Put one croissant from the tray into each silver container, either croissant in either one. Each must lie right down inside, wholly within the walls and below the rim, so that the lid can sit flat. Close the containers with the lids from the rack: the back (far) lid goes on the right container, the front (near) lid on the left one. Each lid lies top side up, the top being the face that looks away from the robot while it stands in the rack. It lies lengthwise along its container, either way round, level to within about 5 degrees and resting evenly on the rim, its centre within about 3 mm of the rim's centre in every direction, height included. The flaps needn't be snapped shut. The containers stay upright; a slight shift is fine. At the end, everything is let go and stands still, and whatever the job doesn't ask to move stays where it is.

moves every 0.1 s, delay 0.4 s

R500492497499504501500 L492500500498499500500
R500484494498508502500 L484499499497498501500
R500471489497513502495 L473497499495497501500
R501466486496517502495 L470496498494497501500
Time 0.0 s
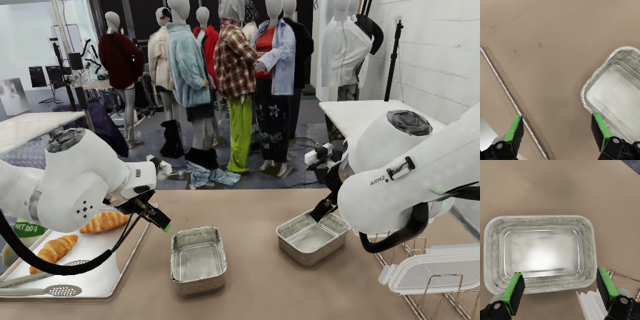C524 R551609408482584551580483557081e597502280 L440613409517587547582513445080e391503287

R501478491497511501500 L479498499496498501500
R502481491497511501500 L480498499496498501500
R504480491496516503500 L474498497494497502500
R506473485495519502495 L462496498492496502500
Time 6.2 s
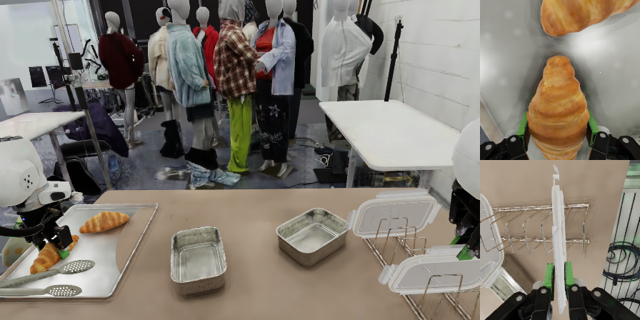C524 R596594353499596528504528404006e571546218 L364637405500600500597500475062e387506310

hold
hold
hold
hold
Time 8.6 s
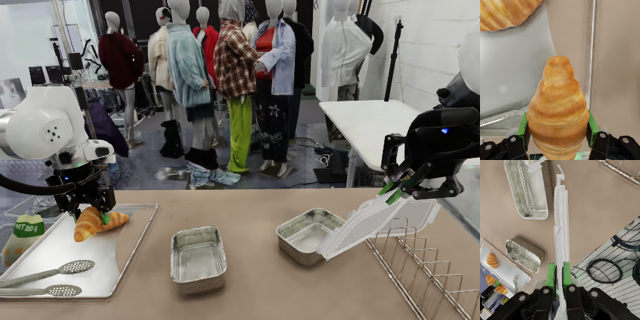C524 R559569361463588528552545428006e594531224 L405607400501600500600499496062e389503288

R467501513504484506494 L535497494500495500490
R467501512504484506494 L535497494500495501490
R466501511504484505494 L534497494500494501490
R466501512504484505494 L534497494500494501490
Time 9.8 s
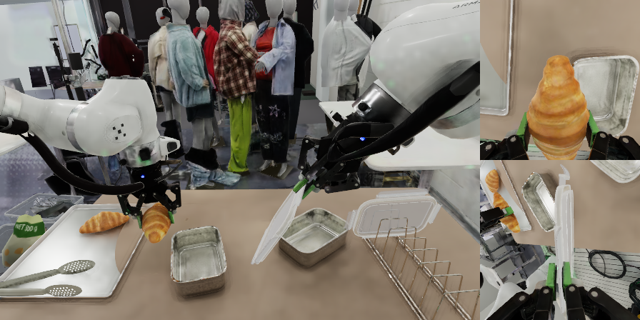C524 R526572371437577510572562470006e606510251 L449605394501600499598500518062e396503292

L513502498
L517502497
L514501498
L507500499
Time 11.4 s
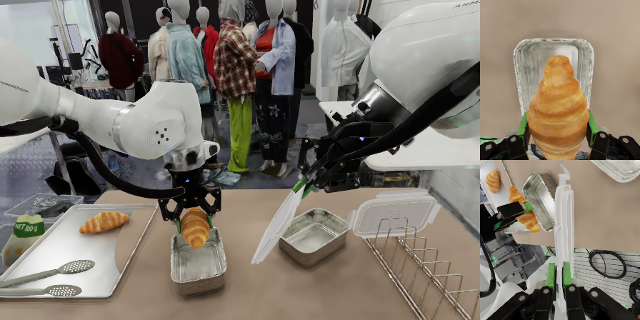C524 R526571371438577510572562470006e606511251 L469607391500600499598500521062e402504299

hold
hold
L500508499
L499516499
L500530500
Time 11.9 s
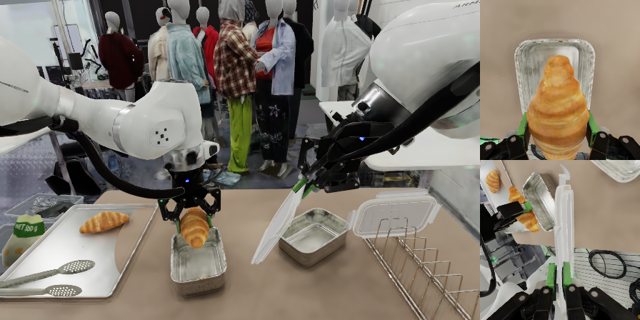C524 R526571371438577510572562470006e606511251 L468607391500600499598500521062e402504300

L500535501
L500538501
L501536501
L501531501
L501528501
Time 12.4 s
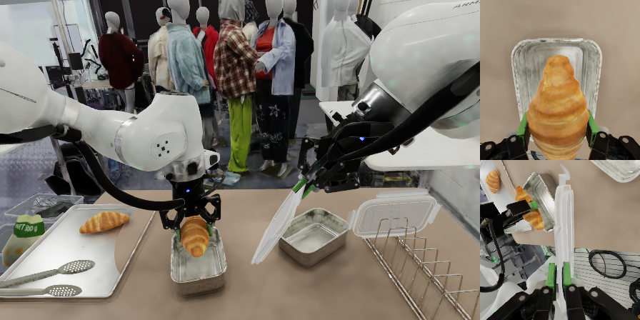C524 R526571371438577510572562470006e606511251 L468617391499600499598501521062e403505302

L500518501
L500511501
L500503501501500500514
L500501501501500500510
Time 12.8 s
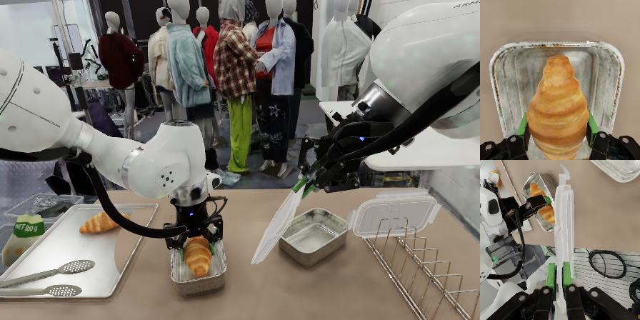C524 R526571371438577510572562470006e606511251 L468630391499600499598501521062e405506308

L500501500500500499510
L500500500500500499506
hold
hold
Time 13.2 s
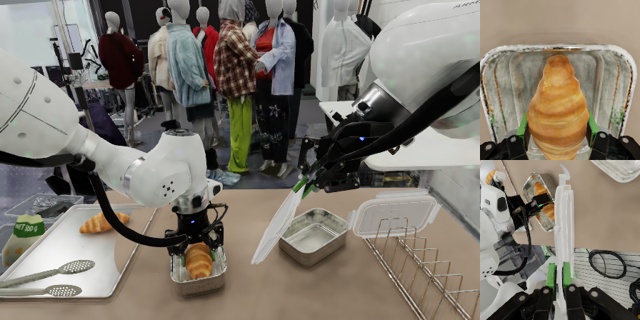C524 R526571371438577510572562470006e606511251 L468633391499600500598501521066e406507310

hold
hold
hold
hold
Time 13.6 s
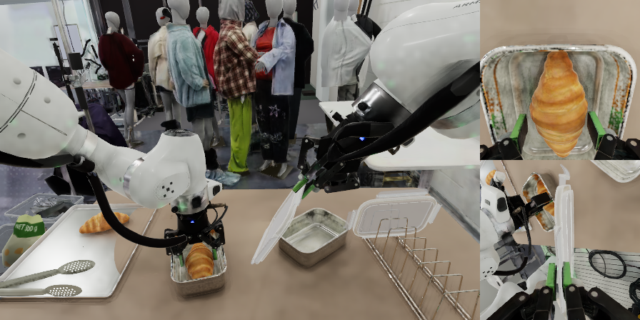C524 R526571371438577510572562470006e606511251 L468633391500600500598500521072e406506309

hold
L500487500
L500474500
L499463500
L499463499
L500465500
L500477500
L492478504500504501500
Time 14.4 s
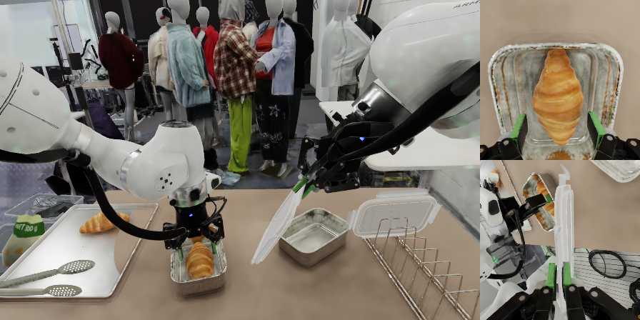C524 R526571371438577510572562470006e606511251 L468624391501600500598499521072e404505305

L484479508500508500500
L482474510500507500500
R493500502501498501494 L478483511500509500500
R486501505501496502494 L475497514500513500500
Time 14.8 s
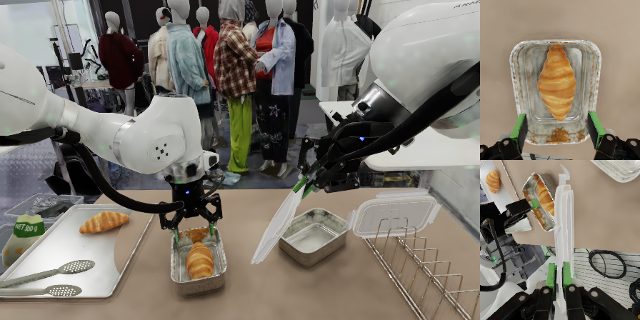C524 R526571371438577510572562470006e606511251 L467613391500600500598500518072e401504300

R474502510502493503494 L468503519501514500500
R469502514502491503494 L467501519501514499500
R466501514502491503494 L470501516501514500500
R467501513502491503494 L469501517501514500500
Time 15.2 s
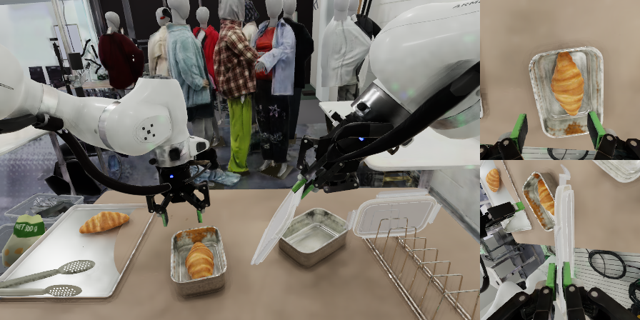C524 R524571371437577509572563473006e606509254 L458606396501600500600499503072e399503297

R467501513502491503494 L470502517501514499500
R466502513502491503494 L470502518501514499500
R466502514502491503494 L470503517501514499500
R467502513502491503494 L470503518501514500500
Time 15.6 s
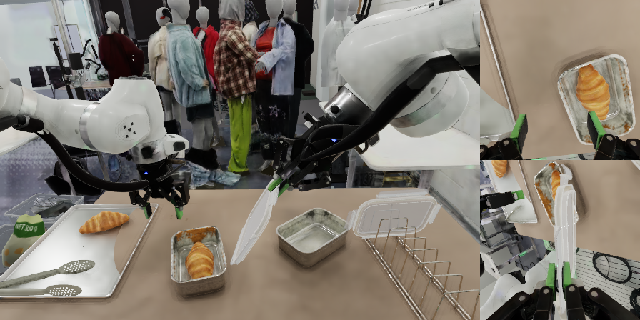C524 R511572375433574503573567484006e603505265 L445606403502600502598498482072e397503298

R468504513502492503494 L471502518501514500505
R467505513502492503495 L470501519501514500505
R467508513502493503494 L470501518501514499500
R468509513501493503494 L470502518501514499500
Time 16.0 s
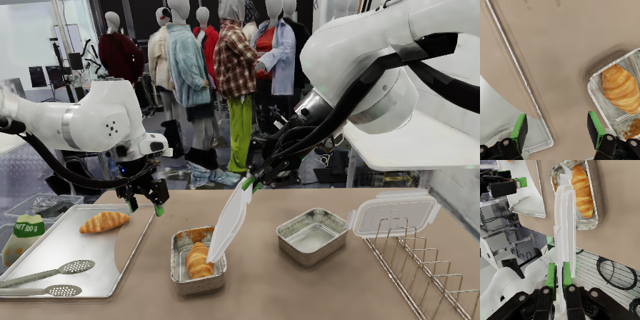C524 R498574380430572496572569496006e598503278 L431607410503600503592498462072e395503299

R470512512501494503495 L471502518501514499500
R470514511501494502494 L471502519500514500500
R471517511501496502494 L471502519500513499500
R472519511501496502494 L470502518500513499500
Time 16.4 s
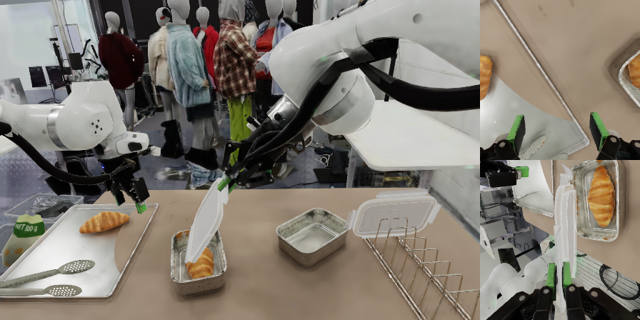C524 R485577384429570490569572505006e591503290 L418608417505600504582498443077e394504303

R474521511501497502494 L470502517501514499500
R474521511500497502495 L470501517501514500500
R478517509 L471501519500514500500
R484512507500498501494 L473501518500513499500
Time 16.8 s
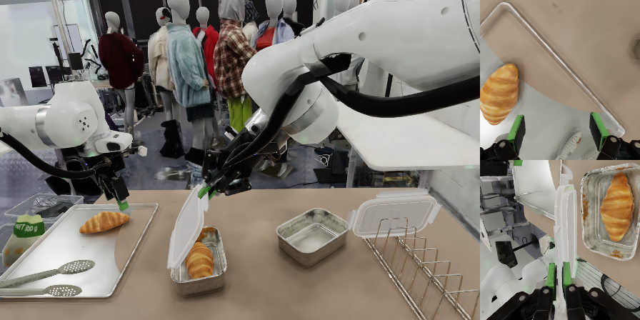C524 R474584387428568486567573511006e584505301 L406609424507600504569498428077e393505308

R492504504 L483501512500508499500
R496500501 L486501508500507500500
L488501507500507500500
L484501510500506500500
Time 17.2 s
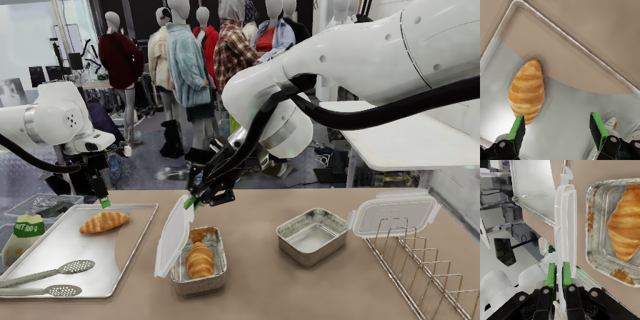C524 R465592390428568484566574513006e579508309 L393609431508600504553499415077e392506313

L487501508500505500500
L494500505500504500500
L495500504499503500500
L493501504499503500500
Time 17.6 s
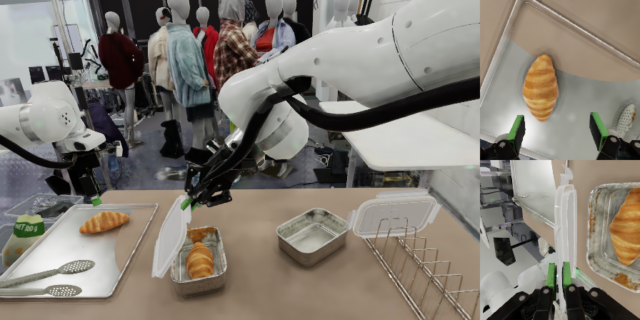C524 R464592391428567484566574514006e578508310 L387610434509600504545500411077e391507316

L493501505500503500500
L494500504500503499500
L494500504500503500500
L495501504
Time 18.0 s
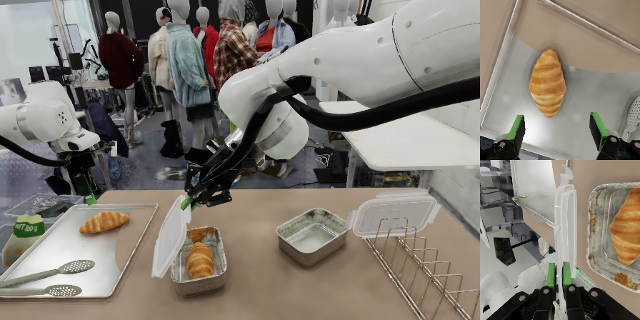C524 R464592391428567484566574514006e578508310 L384610435509600504540500408077e391508318

L499501502
hold
hold
hold
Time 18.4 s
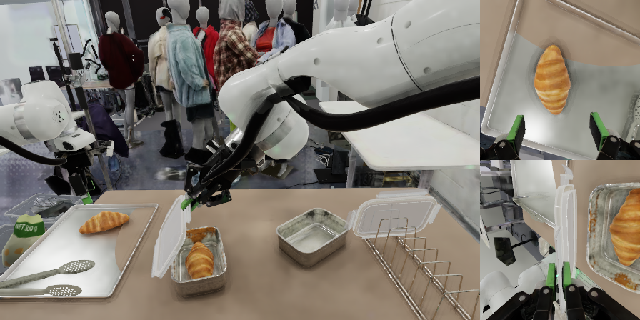C524 R464592391428567484566574514006e578508310 L381610437510599504536500407077e391509320

R506504501 L501505501
R512508502 L501510502
R521513503 L503517504500499500500
R525514503 L504521505
R526516502 L505522504500498500500
R525518502 L504522504500497500500
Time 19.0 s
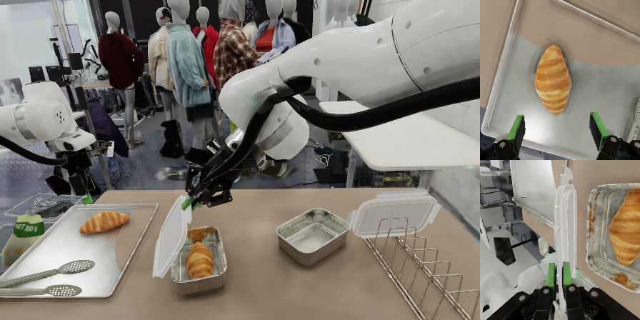C524 R466593391428567484566574514006e579508310 L382611437509600503536500407077e391509321

R522521502 L504521504
R522522503 L504522503
R519524503 L504522503
R516526502 L503522502
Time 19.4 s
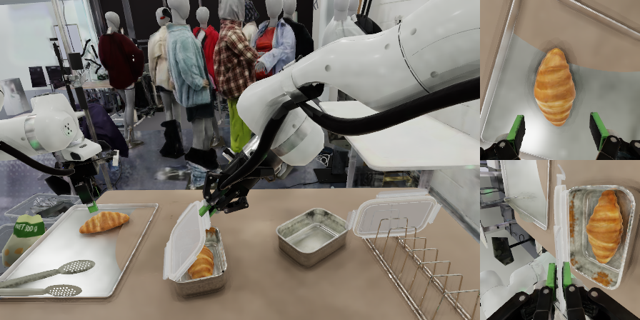C524 R476600393428567484566574514006e580508311 L383620438509600503539500408077e391511325

R511526501 L502522502
R509525501 L502522501
R505521501 L502517501
R504519501 L502511501
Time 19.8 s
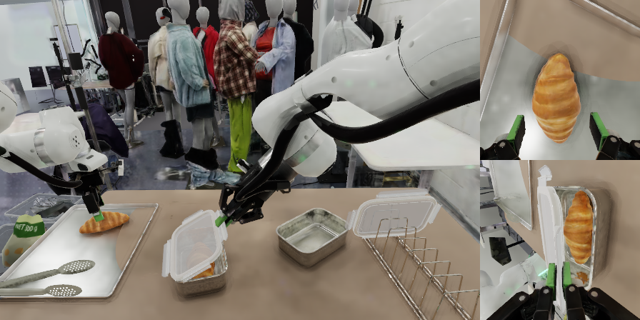C524 R484610395428567483566574513006e581509313 L384629439509600503539500408077e392513329

R502514501 L501506501
R502512500 L501505501
R502506500 L501504501500500499460
R502503500 L500502501500500499460
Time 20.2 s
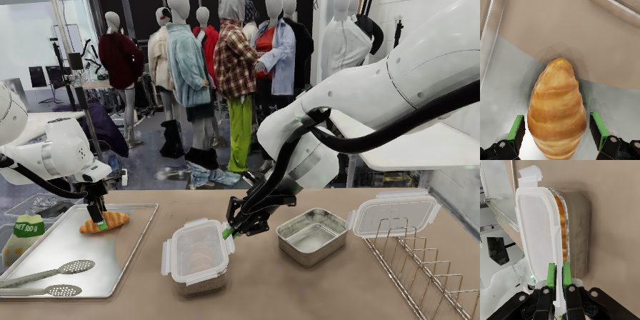C524 R486618395428567483566574514006e580510317 L385636439509600503539500408077e393515332

R502502500 L500500501500500500460
R501502500 L500500500500500500460
R501502499 L501501500500500500460
L500501500500500500460
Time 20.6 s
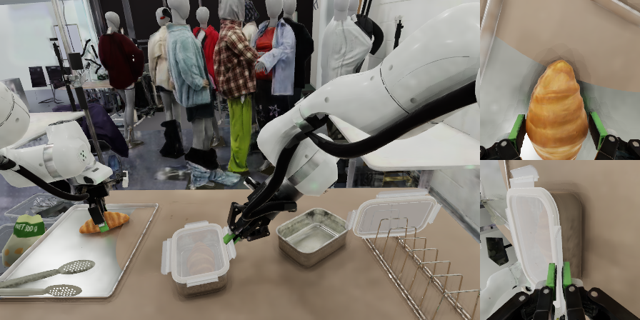C524 R487621395428567483566574514006e579511318 L385637440510599504539499408067e393516333

L500501500500500500460
hold
hold
hold
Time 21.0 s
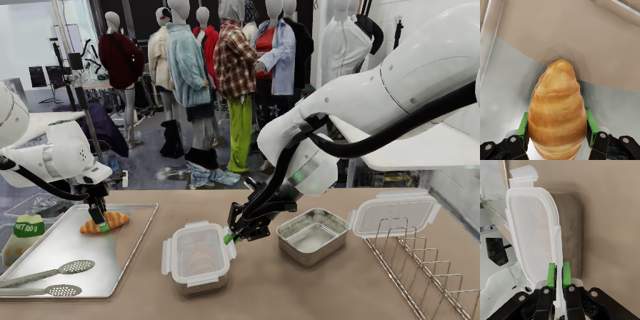C524 R487621395428567484566574514006e579511318 L385637440510599504539500408062e392515333

hold
L500487500
L500473500
L500461499
L500461498
L500465499
L500477499
L508477497500499500490
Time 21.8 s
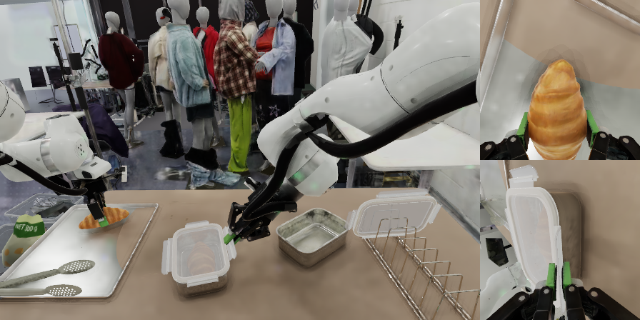C524 R487621395428567484566574514006e579511318 L385628440510599504539500408062e392514330

L517476495
L521472494500499501490
L524480493499498501490
L527490493
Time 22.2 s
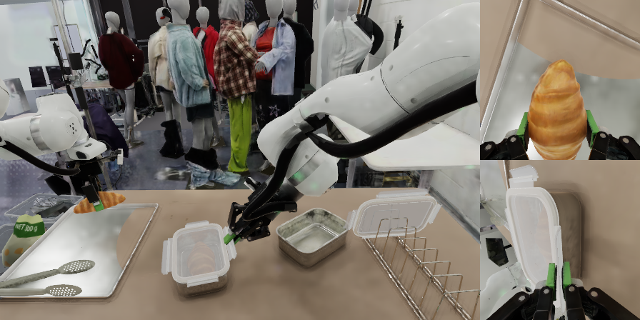C524 R487621395428567484566574514006e579511318 L386617440510599504540500408062e392511324

L535496492499498500490
L532495491
L518497494
L513498496500499500490
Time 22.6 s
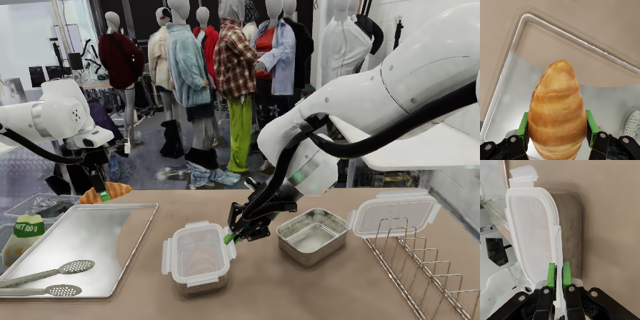C524 R487621395428567484566574514006e579511318 L397609438510599504541500409062e393509320

L514498496501498500490
L518498495
L514498496
L506499498
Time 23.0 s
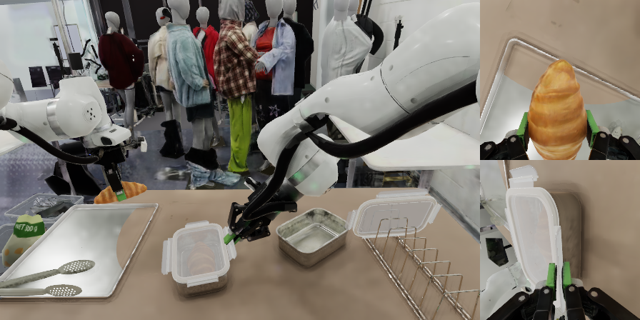C524 R487621395428567484566574514006e579511318 L407608436510599504543499410062e395508318

L506499498500499501490
L507499498
L508498498
L506498498
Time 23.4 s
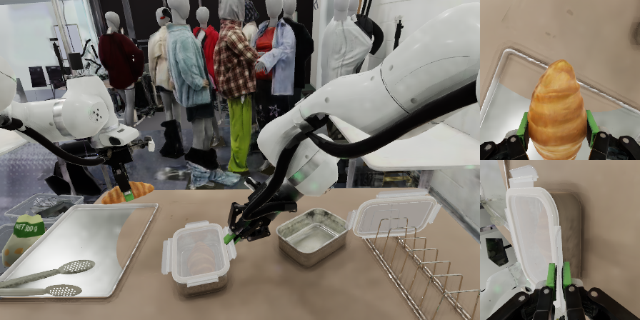C524 R487621395428567484566574514006e579511318 L413607435510599505544500410062e396508317

L506498498
L505499498
L502499498
hold
